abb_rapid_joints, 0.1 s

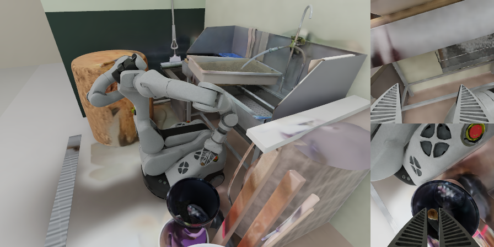R joints 36 -68 -149 -117 52 -63 51, 257 -348 482, -39 6 -92, 77 -53 -36, 21. L joints 154 -18 -3 -168 28 19 -27, 370 253 649, 94 -1 -34, -12 -95 -28, 119. Camera -145 -1046 1314, 31 76 -56, 93 -38 0
T_ROB_R: MoveAbsJ [35.5,-67.6,-148.6,-116.6,51.5,-63.4,50.8], vmax, fine, tool0;
T_ROB_R: g_MoveTo 21.0;
T_ROB_L: MoveAbsJ [153.6,-17.8,-2.5,-167.5,28.0,19.2,-27.4], vmax, fine, tool0;
T_ROB_L: g_MoveTo 119.0;

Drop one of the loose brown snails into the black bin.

T_ROB_R: MoveAbsJ [29.3,-68.7,-151.4,-114.6,49.0,-61.0,46.3], vmax, fine, tool0;
T_ROB_R: g_MoveTo 16.2;
